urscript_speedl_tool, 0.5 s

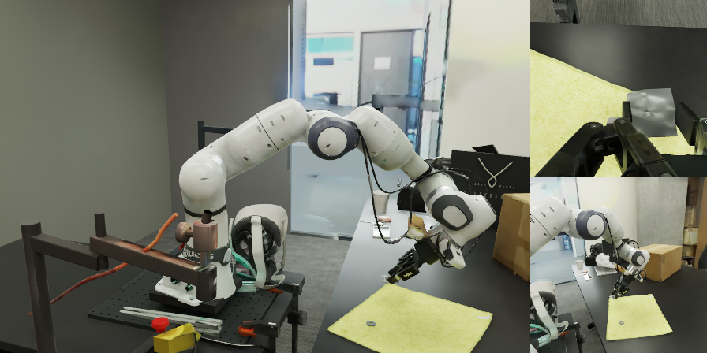R 385 561 1172, -65 72 25, 33 -3 94, 42. Camera 613, 0 21 98, 100 0 0

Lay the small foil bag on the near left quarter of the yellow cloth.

speedl(in_tool([-0.058, -0.002, 0.016, 0.00, 0.00, 0.01]), a=5)
rq_move(246)
